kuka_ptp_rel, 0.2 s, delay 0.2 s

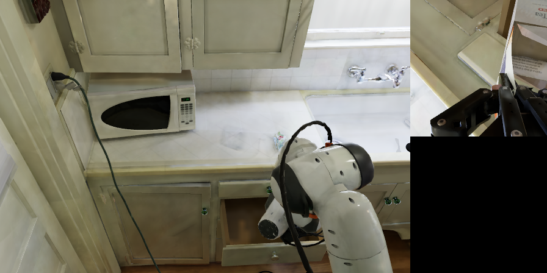R joints -5 36 -19 -132 -124 140 118, 449 -332 -50, 27 -80 -54, 38 61 -70, 4. Camera 25 421 1064, 59 -42 -69, -58 -81 0

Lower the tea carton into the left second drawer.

PTP_REL {A1 -0.87, A2 3.80, A3 1.19, A4 2.36, A5 -0.66, A6 -1.10, A7 1.70}
GRIP(0.0)
